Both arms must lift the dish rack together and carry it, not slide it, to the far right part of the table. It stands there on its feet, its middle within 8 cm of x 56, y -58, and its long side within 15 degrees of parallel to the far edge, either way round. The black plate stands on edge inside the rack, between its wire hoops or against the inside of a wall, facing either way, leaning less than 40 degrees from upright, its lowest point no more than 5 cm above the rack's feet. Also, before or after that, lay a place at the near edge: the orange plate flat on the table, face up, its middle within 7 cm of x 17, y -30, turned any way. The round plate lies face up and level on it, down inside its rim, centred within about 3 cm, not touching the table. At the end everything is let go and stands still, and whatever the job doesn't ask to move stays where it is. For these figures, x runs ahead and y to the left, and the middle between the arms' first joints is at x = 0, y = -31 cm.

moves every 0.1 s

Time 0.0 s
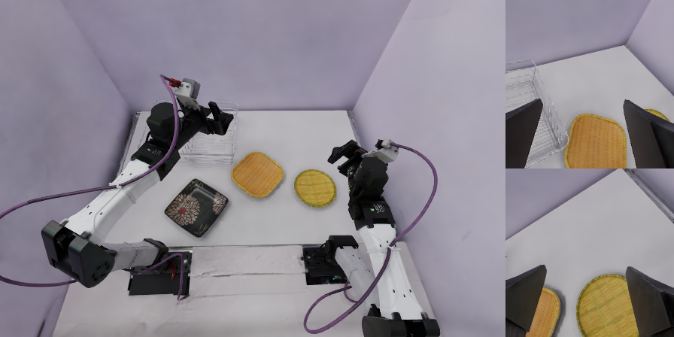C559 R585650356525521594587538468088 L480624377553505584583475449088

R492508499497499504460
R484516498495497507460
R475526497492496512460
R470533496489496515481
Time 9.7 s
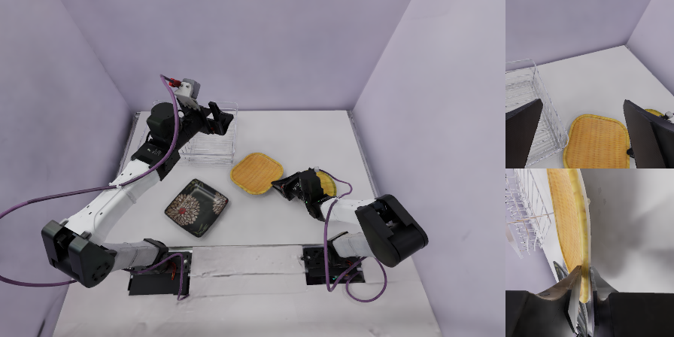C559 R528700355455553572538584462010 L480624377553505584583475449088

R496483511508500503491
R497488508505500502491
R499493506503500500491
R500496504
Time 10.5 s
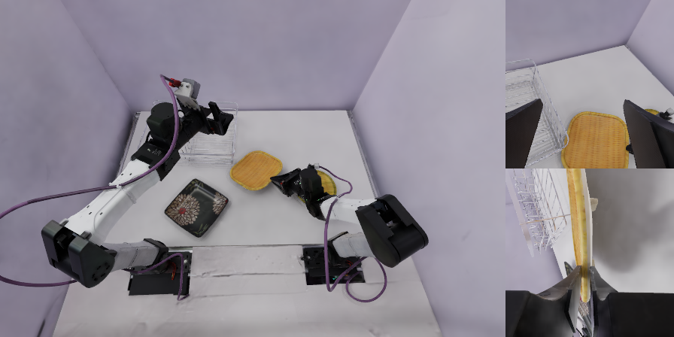C559 R527696358453547575535588467010 L480624377553505584583475449088

R501502500
R501502500
R501502499
R501502499
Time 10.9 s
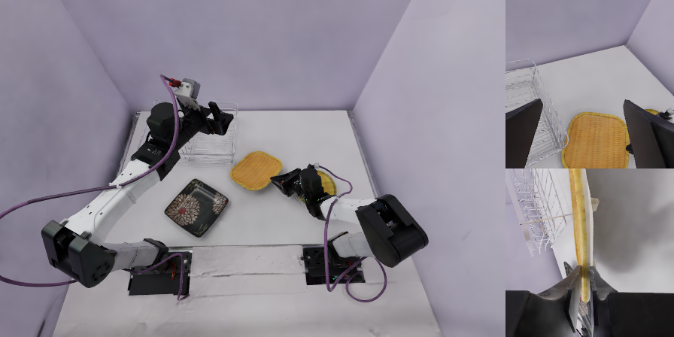C559 R527696358453547575535587467010 L480624377553505584583475449088

R501502500
R501502500
R506498489500497500492
R511494478500492500492
R516489466499488500492
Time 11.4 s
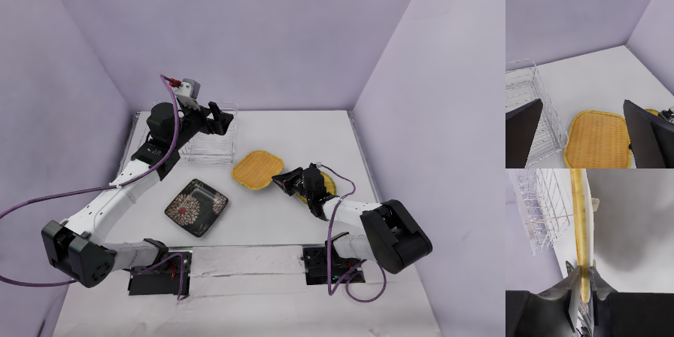C559 R529692357452544576535589470010 L480624377553505584583475449088

R518492454498484500492
R513506451494483498492
R511517444490479497492
R510523440487476496492
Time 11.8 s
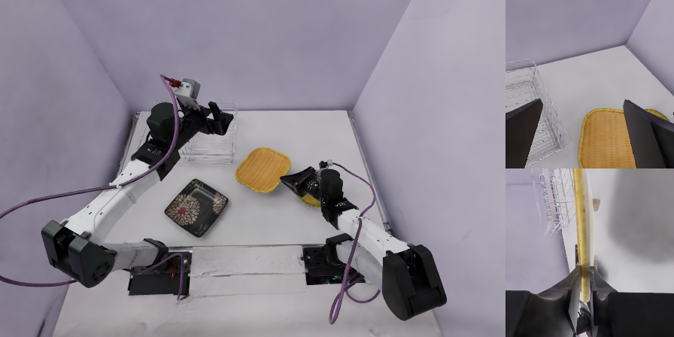C559 R535682350444538574537591481010 L480624377553505584583475449088

R509524444487478496492
R505522442488474497492
R501520441488470498492
R496520443488467499492
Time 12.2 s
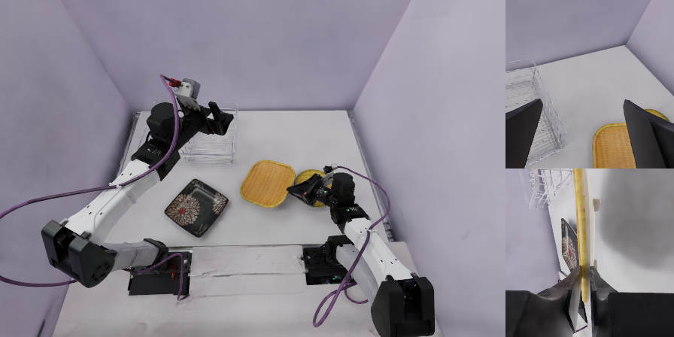C559 R540685339436544562545588484010 L480624377553505584583475449088

R491513448490465501492
R482512457492463503492
R477516463492463504492
R478527471492468505492
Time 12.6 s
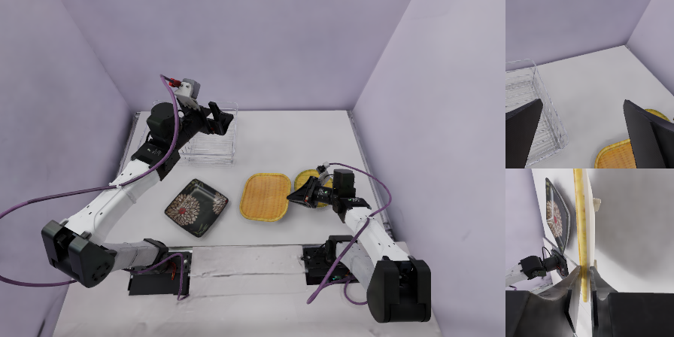C559 R539689333424550542552585493010 L480624377553505584583475449088

R479531476493472506492
R483529479496479507492
R488527481498485506492
R492523481497490504492
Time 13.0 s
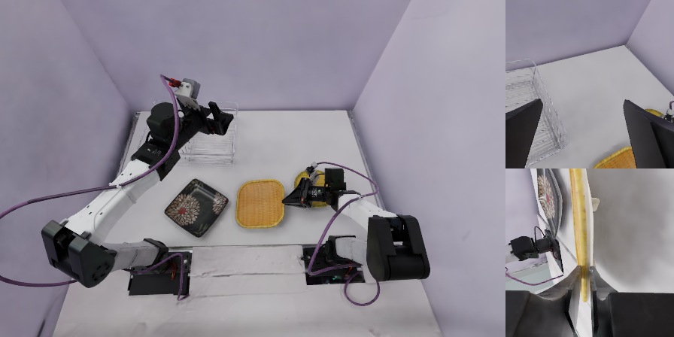C559 R535695333416547529549587501010 L480624377553505584583475449088

R495526478496493500492
R496530476493494497492
R498533474492495494492
R499534473490496493492
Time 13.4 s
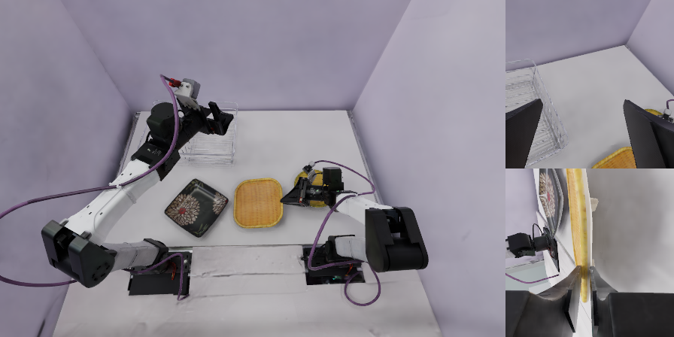C559 R534697334415544528548588507010 L480624377553505584583475449088

R501536473490497491492
R502538472489498490492
R503539472488498489491
R504541471488499488491
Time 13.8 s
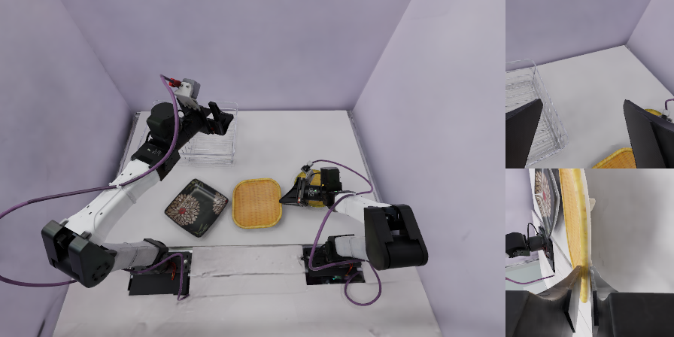C559 R533698334416546528550586509010 L480624377553505584583475449088

R505539471487499489491
R505537471487499490491
R505534470487499492491
R505533470487499492491
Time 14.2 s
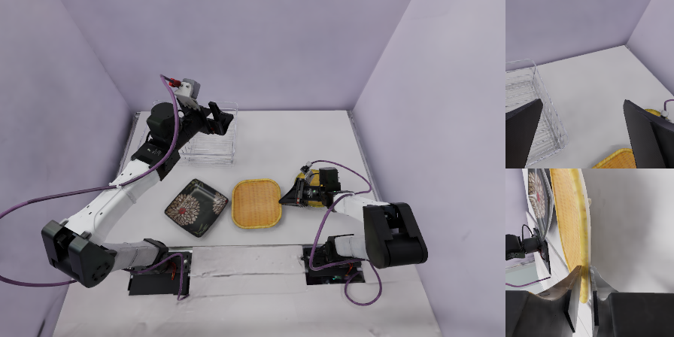C559 R533700334417548529552585509010 L480624377553505584583475449088

R505532470487498493491
R505531470487498493491
R504527472488498494491
R502518477490498496491
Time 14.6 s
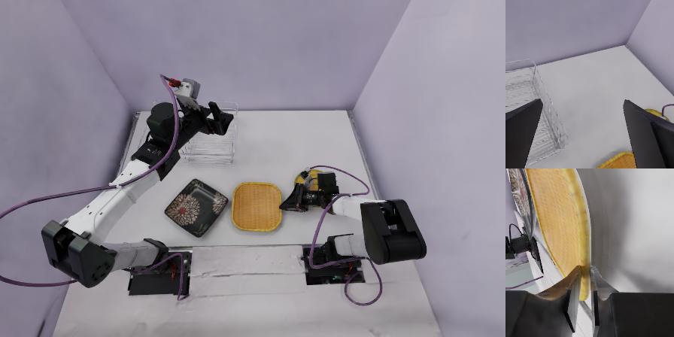C559 R534706330420555526557582503011 L480624377553505584583475449088

R501508484493498498491
R500502491495499500490
R500501494496500501491
R500500495
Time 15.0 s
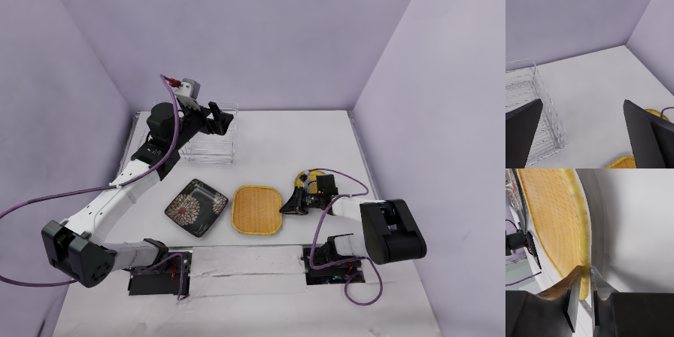C559 R534708328421557523558581501011 L480624377553505584583475449088

R500499497
R500499498
hold
hold
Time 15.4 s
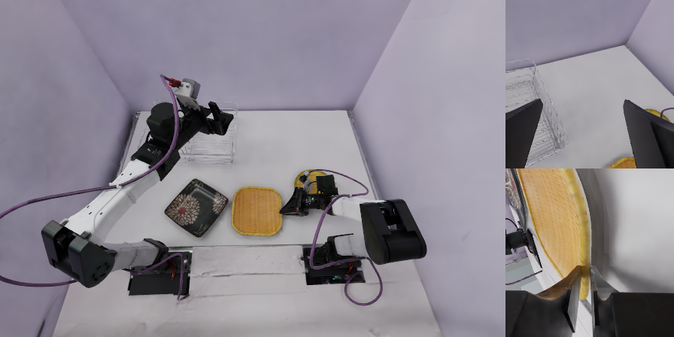C559 R534708327421557522558581500011 L480624377553505584583475449088

hold
hold
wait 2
R499498501
R499498502
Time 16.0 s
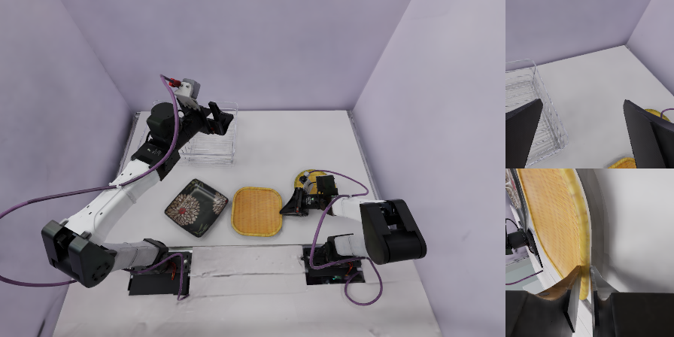C559 R534708326421557521558581499011 L480624377553505584583475449088

R499498502
R499498502502499500522
R499498502502499500522
R499498502502499500520
R499498503
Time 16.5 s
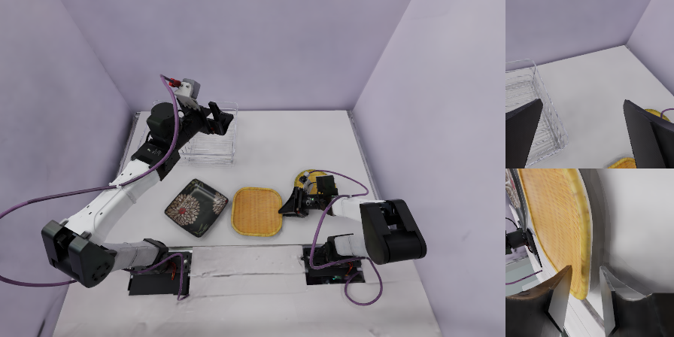C559 R534708326421557521558581499031 L480624377553505584583475449088

R499498503
R499498503
R499498503
R508497503
R517496504
R527489503500501501500
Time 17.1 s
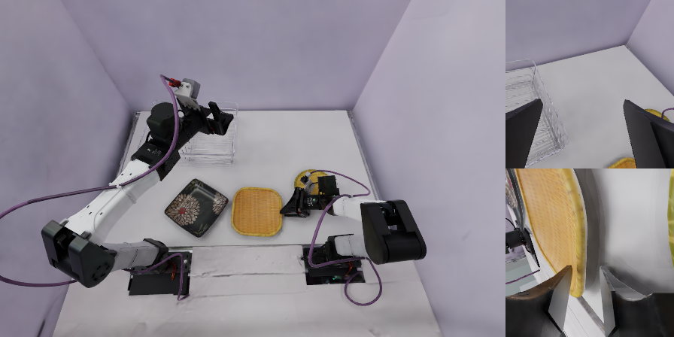C559 R537709327422558522559580500031 L480624377553505584583475449088

R533480504
R540469501499506503500
R546462497497511504500
R547466492495515505500
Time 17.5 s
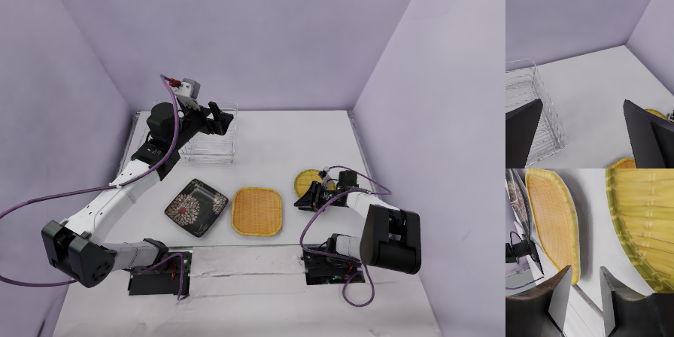C559 R552701332426558534560580495031 L480624377553505584583475449088

R542472489493515506500
R532479488492512507500
R531484490493513507500
R533487494494514507500
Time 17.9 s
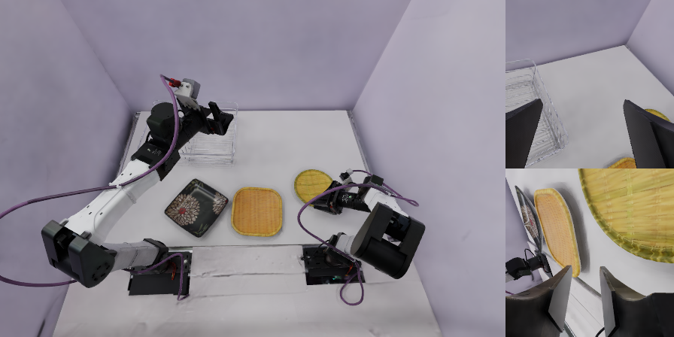C559 R566696331432558545557580481031 L480624377553505584583475449088

R532489497495514507500
R534493499496515507500
R534497500496515506500
R534500500496515505500
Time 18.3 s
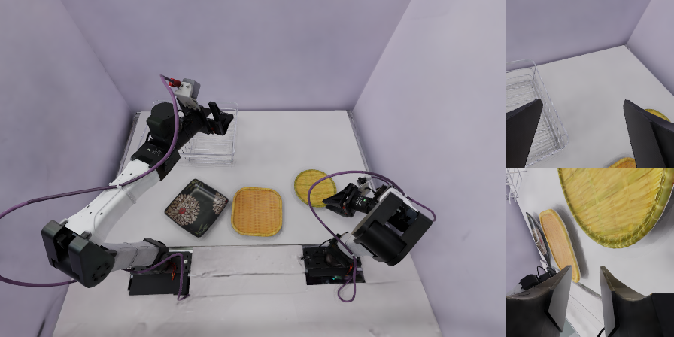C559 R578696331440558555550581469031 L480624377553505584583475449088

R523499500497510504500
R519500500498508504500
R518501500498508504500
R519502501497509504500
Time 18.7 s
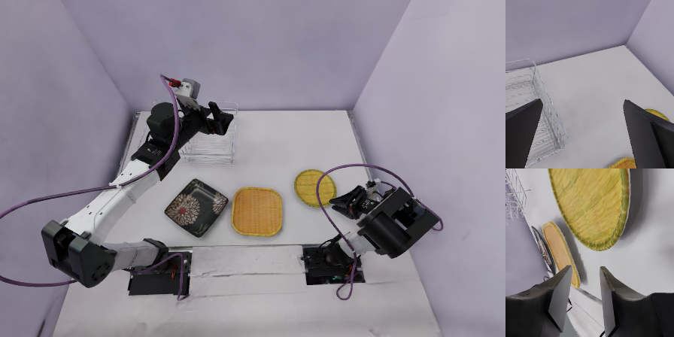C559 R584697332444557560545582463031 L480624377553505584583475449088

R518501502498508503500
R516501502498506502500
R515501502498506502500
R514501502498506502500
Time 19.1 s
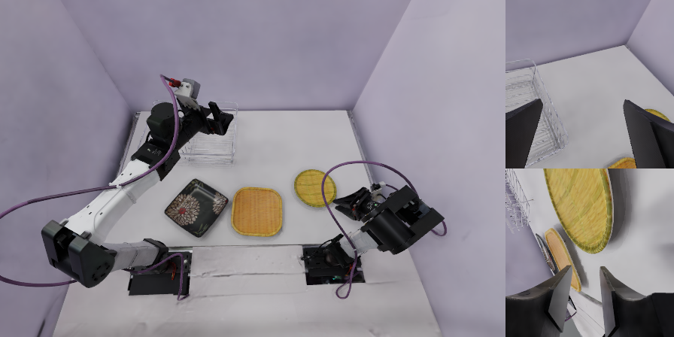C559 R587698332446557562542582461031 L480624377553505584583475449088

R514501502498506502500
R514501502498506502500
R513501502497505503500
R510500501497504503500
